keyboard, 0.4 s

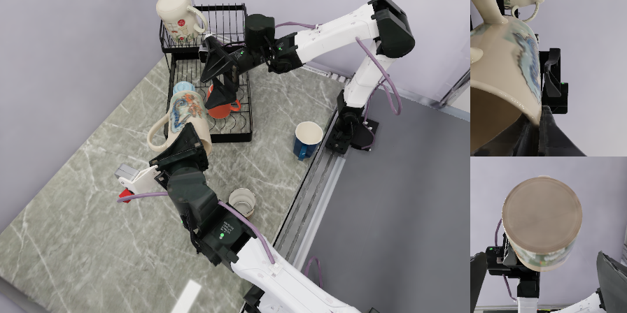R -72 539 500, -84 2 -55, 3 100 0, 86. L -104 494 349, -39 4 92, -2 -100 4, 8. Camera 862, -1 86 51, 100 1 0

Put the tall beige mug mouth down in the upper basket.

R> d1 f1 L> d1 r1 x8
